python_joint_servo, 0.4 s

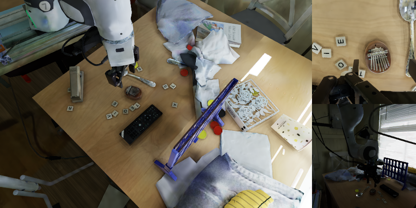R joints -19 14 28 -143 -18 156 3, 461 91 91, 1 0 -100, -38 92 -1, 72. Camera 844 -68 676, -37 28 -89, 58 81 2
arm.servo_j([-0.336, 0.244, 0.487, -2.500, -0.312, 2.722, 0.044])
arm.gripper.move(0.072)

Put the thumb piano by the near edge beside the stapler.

arm.servo_j([-0.317, 0.326, 0.476, -2.424, -0.370, 2.703, 0.000])
arm.gripper.move(0.071)
